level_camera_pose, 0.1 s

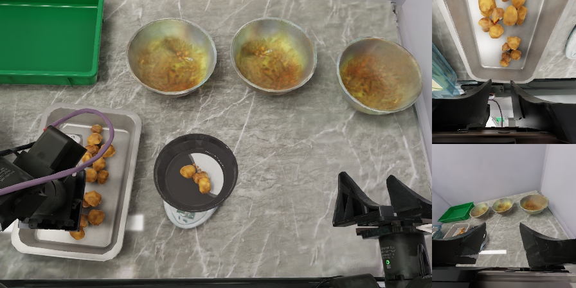R 277 570 177, -4 -4 100, 97 26 5, 82. L -216 751 146, 0 99 17, 100 1 -6, 44. Camera 848, 7 93 37, 100 -8 0
R569642294496496600597526505082 L446688286500599517600501494044

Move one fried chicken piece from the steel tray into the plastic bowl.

L447689287502598518599500490044
